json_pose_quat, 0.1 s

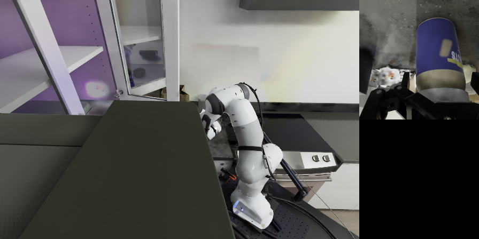R 630 -255 90, 63 -26 -73, 38 93 0, 88. Camera -127 609 989, 59 -55 -59, -68 -73 0
{"arm": {"position": [0.630, -0.255, 0.090], "rotation": [0.359, 0.178, 0.913, -0.072], "gripper": 0.088}}

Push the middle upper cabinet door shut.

{"arm": {"position": [0.602, -0.242, 0.123], "rotation": [0.357, 0.177, 0.914, -0.071]}}
